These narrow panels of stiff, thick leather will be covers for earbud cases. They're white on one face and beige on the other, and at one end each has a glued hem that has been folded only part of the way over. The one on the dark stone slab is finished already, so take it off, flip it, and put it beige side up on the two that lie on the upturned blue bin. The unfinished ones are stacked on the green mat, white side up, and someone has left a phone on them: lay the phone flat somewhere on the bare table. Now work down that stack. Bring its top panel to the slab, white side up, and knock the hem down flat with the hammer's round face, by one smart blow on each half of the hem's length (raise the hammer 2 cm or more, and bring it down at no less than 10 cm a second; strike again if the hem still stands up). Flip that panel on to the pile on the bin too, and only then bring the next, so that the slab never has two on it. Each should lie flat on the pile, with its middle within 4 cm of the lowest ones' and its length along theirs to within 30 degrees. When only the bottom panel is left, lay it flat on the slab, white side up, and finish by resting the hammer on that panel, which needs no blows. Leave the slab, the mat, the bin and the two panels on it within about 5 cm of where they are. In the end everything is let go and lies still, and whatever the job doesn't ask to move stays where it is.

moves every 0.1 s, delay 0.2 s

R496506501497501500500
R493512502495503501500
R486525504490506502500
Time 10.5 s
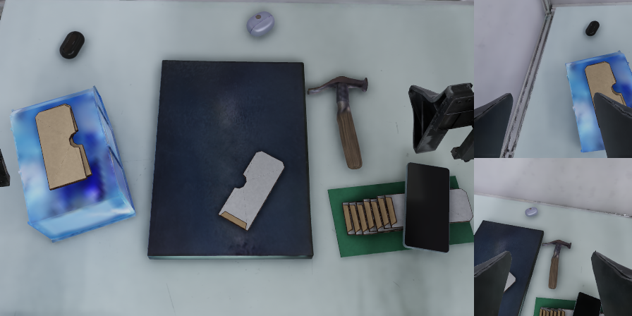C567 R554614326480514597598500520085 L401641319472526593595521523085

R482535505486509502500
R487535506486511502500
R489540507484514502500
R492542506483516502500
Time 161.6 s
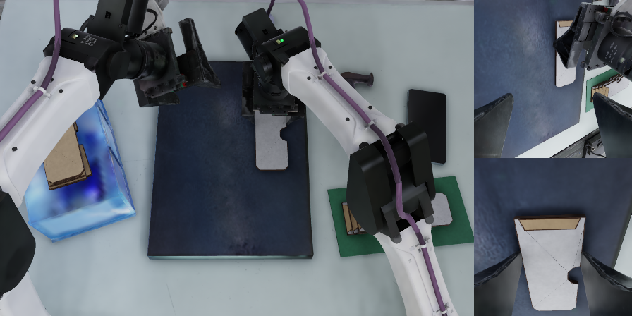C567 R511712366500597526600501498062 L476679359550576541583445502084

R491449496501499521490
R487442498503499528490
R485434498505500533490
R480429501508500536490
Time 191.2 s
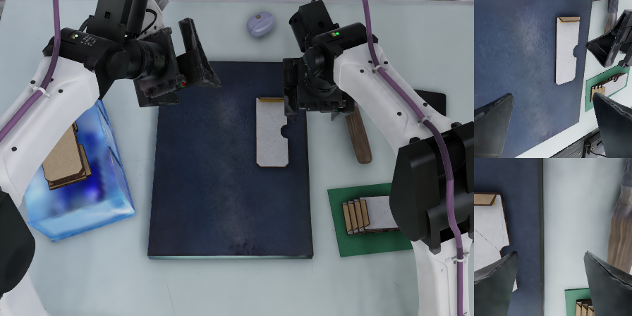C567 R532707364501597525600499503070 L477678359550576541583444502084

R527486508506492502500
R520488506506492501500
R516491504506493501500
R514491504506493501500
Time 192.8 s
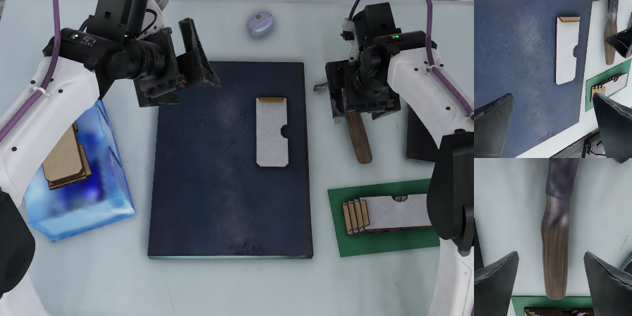C567 R551710366496596526599501512070 L477678359550576541583444502084

R501489503505498500500
R501489503505498500500
R501490504504499500500
R501495503
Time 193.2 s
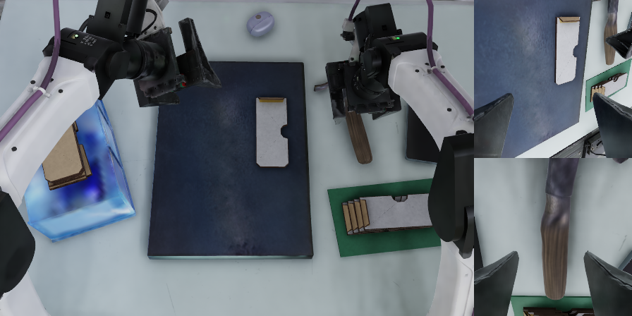C567 R551709365495596528599501513070 L477678359550576541583444502084

hold
R501503499
R501503499
R500503499
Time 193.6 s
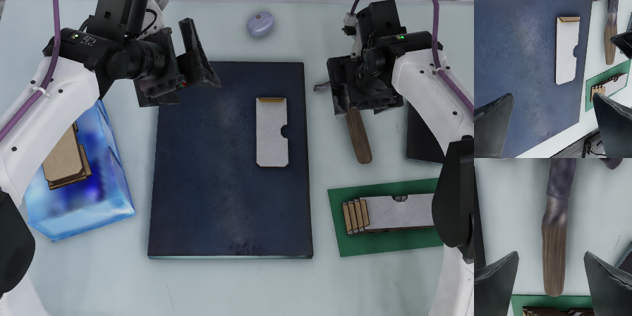C567 R551706367495595531599501514070 L477678359550576541583444502084

R500503499
R500503499
R500503499
R500503499
R500503499
R500503499
R501510499
R501518499
R502523499
R502524500
R501522503500500500500
R501521504
R501518503
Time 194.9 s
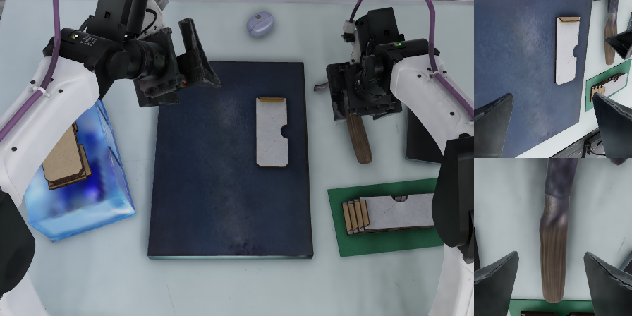C567 R551710365495595531599501514070 L477678359550576541583444502084

R501517502
R501517502
R501517502
R501518501
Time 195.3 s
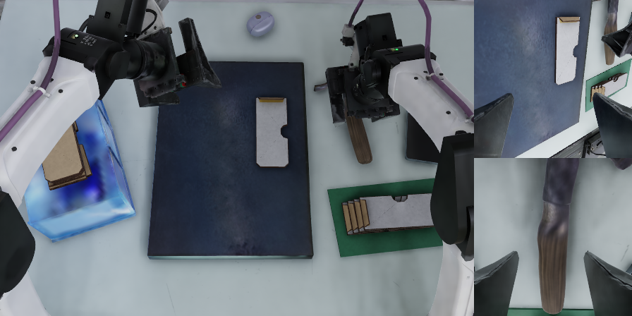C567 R552713366495595531599501514070 L477678359550576541583444502084

R501515500
R501512500
R500510500
R501509500
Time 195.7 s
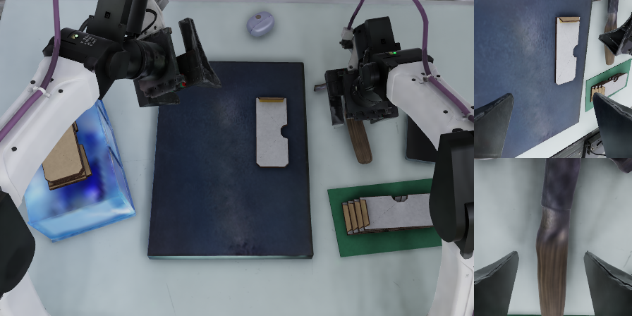C567 R552716366495595531599501514070 L477678359550576541583444502084

R501509499
R501509499
R501506499
R500503500
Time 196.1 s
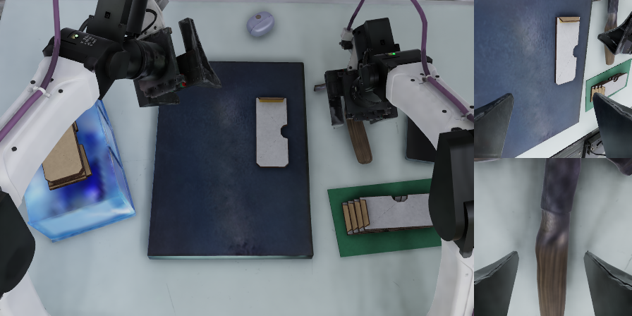C567 R552717366495595531599501514070 L477678359550576541583444502084

hold
hold
R500501500499499500460
R500501500499499500460
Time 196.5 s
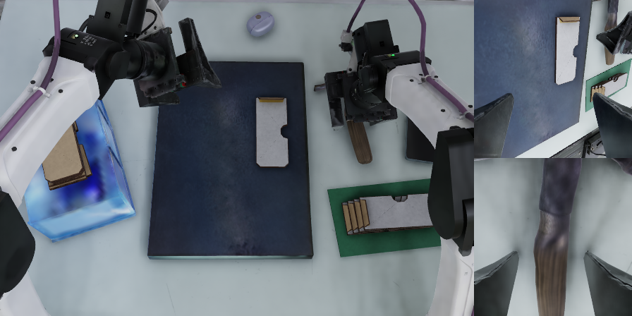C567 R552718366495595531599501514070 L477678359550576541583444502084

R500501500499500500460
R499501499499500500486
R499501499499500500487
R499501499499500500487
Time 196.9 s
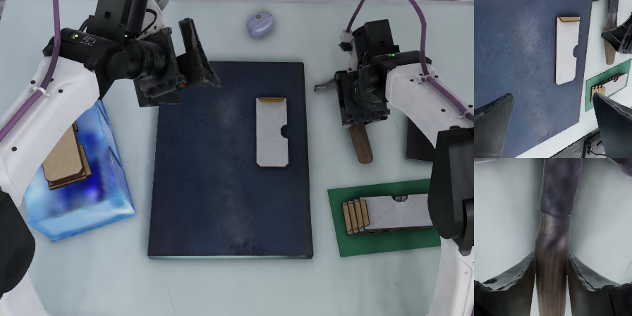C567 R552718367495595531599501515031 L477678359550576541583444502084

R499501499499500500487
hold
R500496499
R501490499
R501477499500500501490
R501465498501501502490
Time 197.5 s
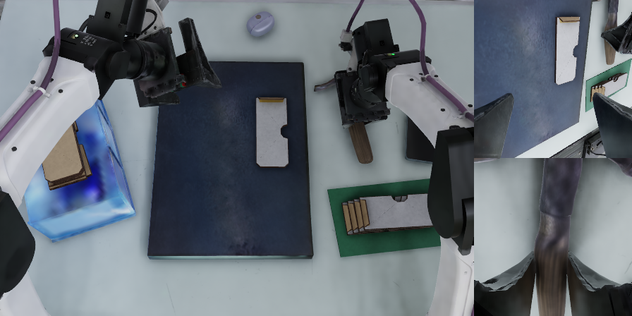C567 R552718367495595530599501515031 L477678359550576541583444502084

R497456498503503507490
R492448501507505512490
R485443503512508519490
R479438503516510524490
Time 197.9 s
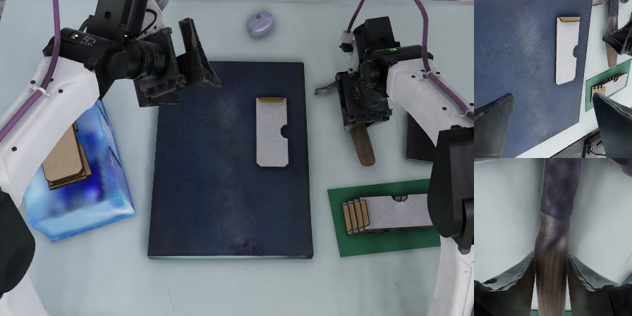C567 R552717364494597525599502514031 L477678359550576541583444502084

R475435504519511527490
R471436508521511529490
R469439512521510531490
R468441513520510532490
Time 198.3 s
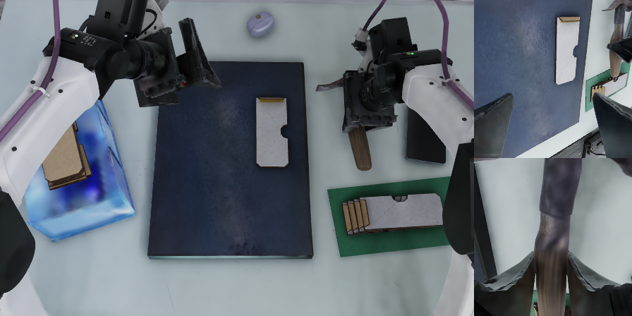C567 R549710360481594528598518506031 L477678359550576541583444502084

R467441512519508533490
R467439512519507534490
R465438512519505535490
R465437512519503535490
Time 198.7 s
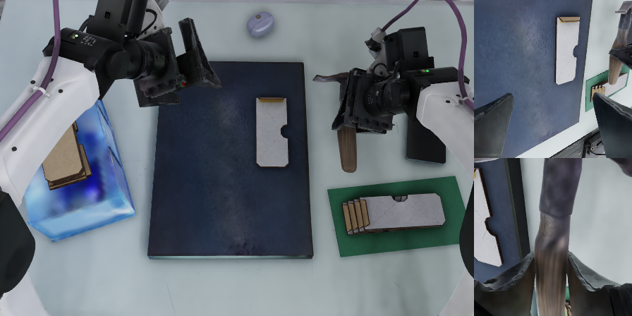C567 R543704358463585537591541497031 L477678359550576541583444502084

R464437511519501536490
R464437509518499536490
R464438507518497536490
R464437506517495536490
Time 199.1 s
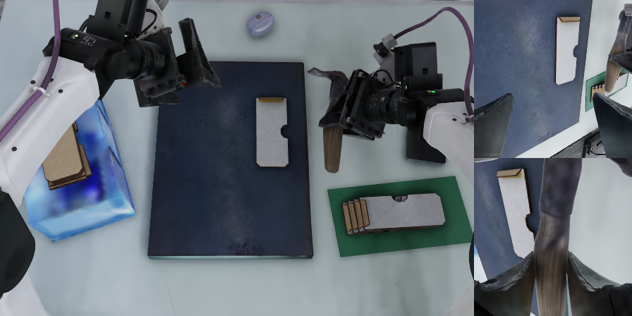C567 R536701357445572543577563492031 L477678359550576541583444502084

R463438505517493536490
R463439503517491536490
R463445500515487535490
R463453497513485533490
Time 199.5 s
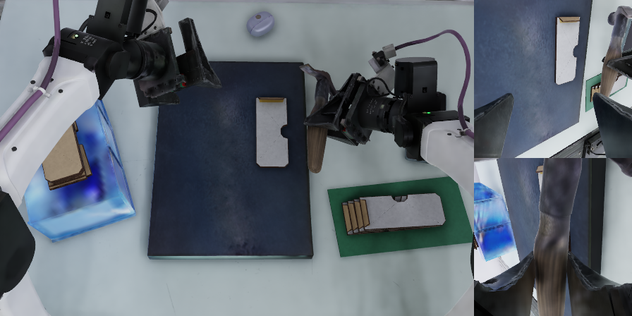C567 R528697356429553545556582491031 L477678359550576541583444502084

R463461493511481531490
R464465489510480528490
R469463488511482523490
R474461488512483519490
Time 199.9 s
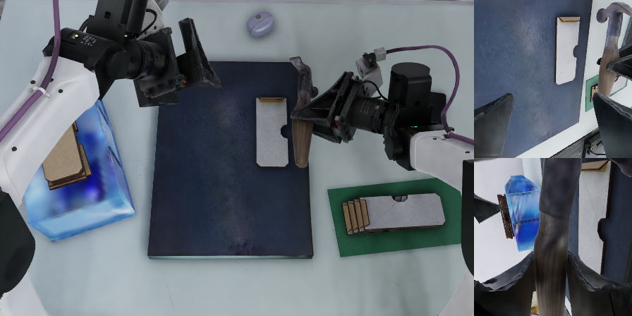C567 R520695357415532541532594494031 L477678359550576541583444502084

R479461488513484516490
R482464489513485514490
R483467490512486512490
R483469490511487510490
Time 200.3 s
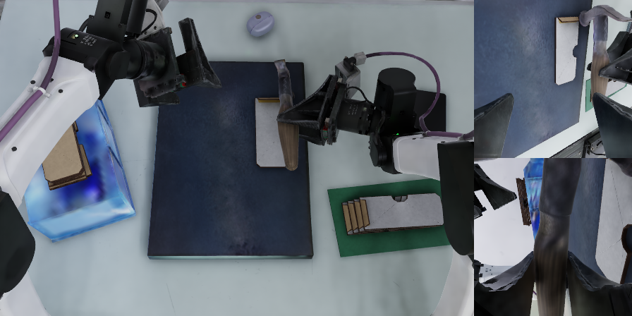C567 R513694355407518532518598495031 L477678359550576541583444502084

R484470490510487510490
R485471491510487509490
R487471492510489508490
R490472493511491506490
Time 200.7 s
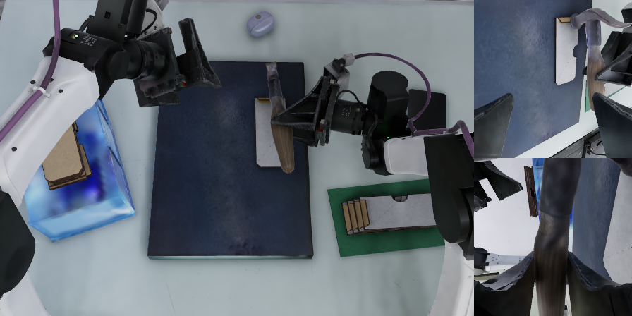C567 R510694354404511525511599496031 L476678359550576541583444502084

R492471493511493505490
R493472495511494504490
R494473496511495504490
R495473497512495504490
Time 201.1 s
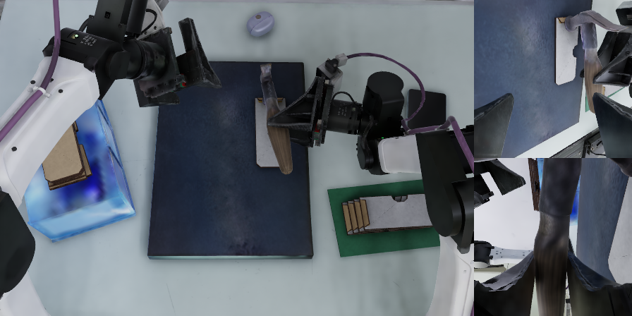C567 R508693353403508521507600495031 L476678359550576541583444502084

R495473497512495504490
R495475497512496503490
R497479499510497502490
R499484500507499502490
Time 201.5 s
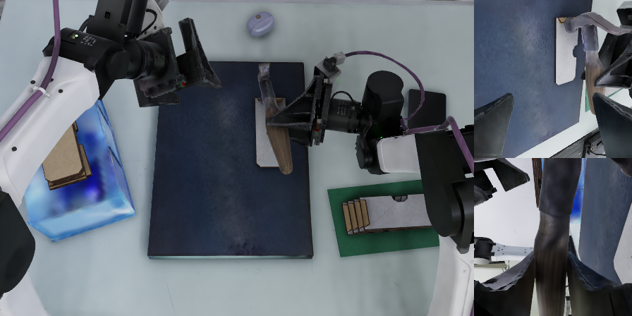C567 R507691352402506519506600497031 L476678359550576541583444502084

R501486501506500501490
R501489502504501501490
R501491502
R501495502
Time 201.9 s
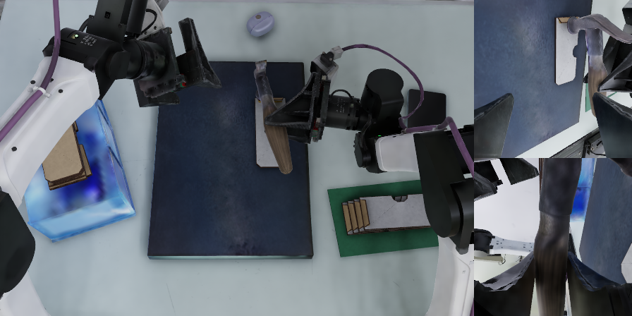C567 R507689352401504516504600503031 L476678359550576541583444502084

R501499502
R501502502
R501502502
R501502502
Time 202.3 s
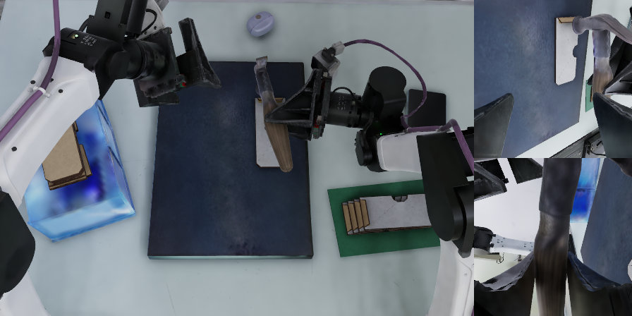C567 R506686352401502516503600506031 L476678359550576541583444502084

R501502501
R501502502
R501502501
R500502501
R500502500
R500502500
R500517500
R499532499
R499533499
R499547499
R500553499
R500552498
R500519498
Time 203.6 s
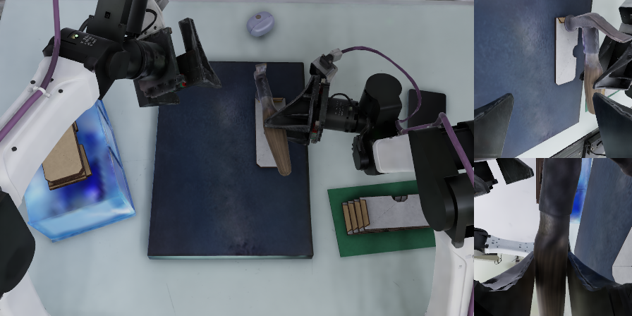C567 R506693352401503517504600506031 L476678359550576541583444502084

R500487498
R518469497495500499490
R536455497496500499490
R533464496
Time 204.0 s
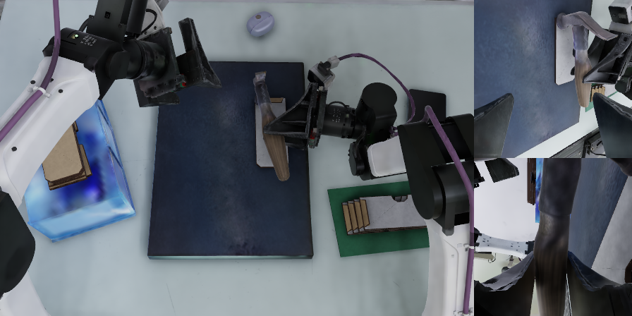C567 R506697352401502516503600508031 L476678359550576541583444502084

R525484495
R508522491496498499490
R497549487493495499490
R495549487494496499490
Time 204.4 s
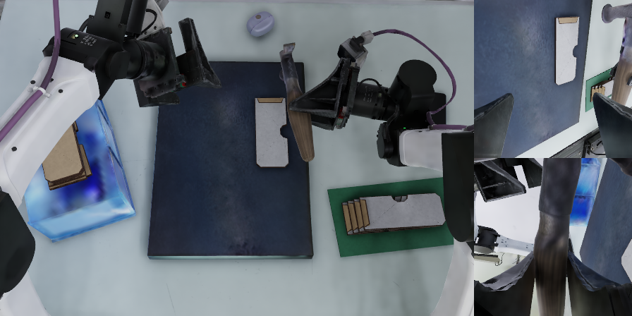C567 R517682355402501521503599511031 L476678359550576541583444502084

R496557488495496499490
R497557488497497499490
R497553490501497499490
R497522490501497499490
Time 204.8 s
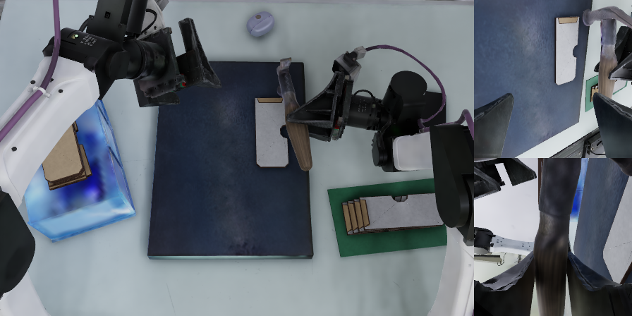C567 R516692354402502520503600505031 L476678359550576541583444502084

R497487491501497499490
R497469492497498499490
R497455492498498500490
R500466494500502498490
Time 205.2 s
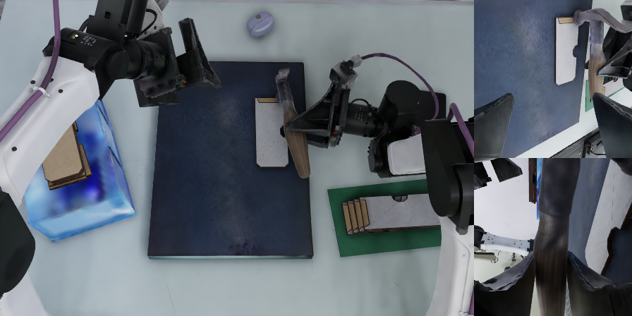C567 R516696354402502519503600506031 L476678359550576541583444502084

R504485496499505495490
R511505500497511491490
R518516503497517487490
R523518506498519483490
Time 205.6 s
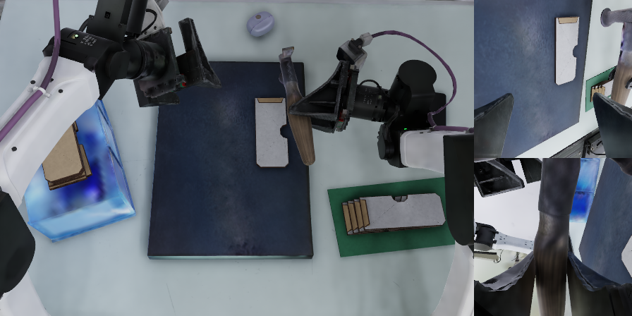C567 R516682354402502521505599511031 L476678359550576541583444502084

R526516509501520479490
R526517509502518476490
R524521507501515474490
R524525505499512472490
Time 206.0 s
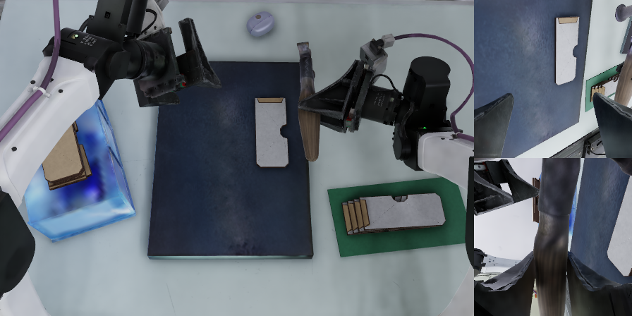C567 R522682356409516538521597508031 L476678359550576541583444502084

R524525506498510471490
R525522507499508470490
R525520507500506470490
R524520506499503469490
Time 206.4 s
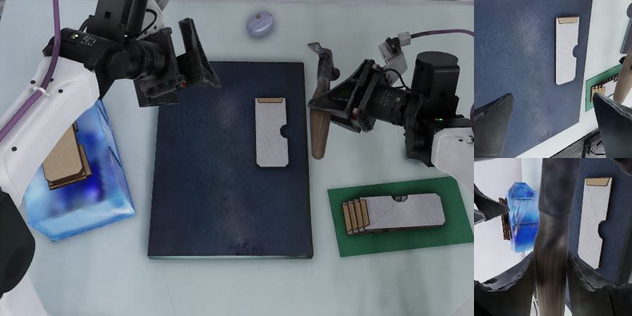C567 R529686359422538550545589503031 L476678359550576541583444502084

R523520505499501469490
R522521504498499469490
R520524502496497469490
R518527501494495469490
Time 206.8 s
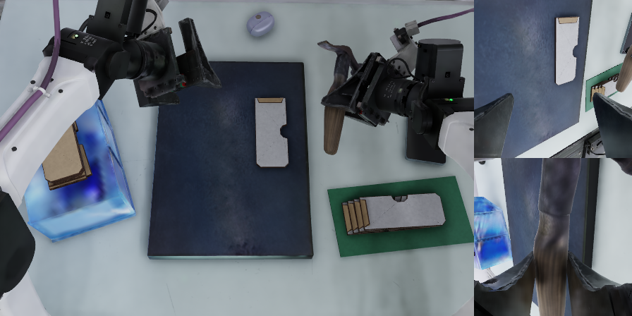C567 R537689362439558554568573498031 L476678359550576541583444502084

R518532501493494469490
R519538501490493469490
R520542498488492470490
R520541498487491470490
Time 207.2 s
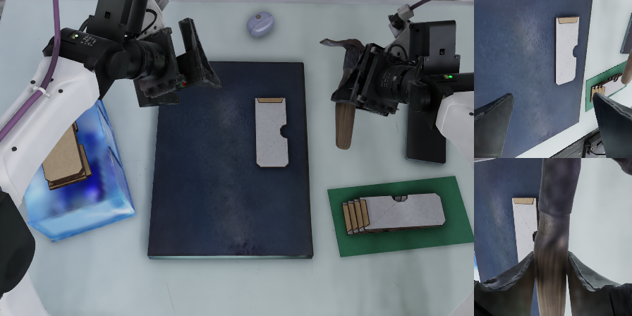C567 R542690365456573553585552499031 L476678359550576541583444502084

R520538498488490470490
R519536498488488470490
R519535498487488471490
R518538497487489474490
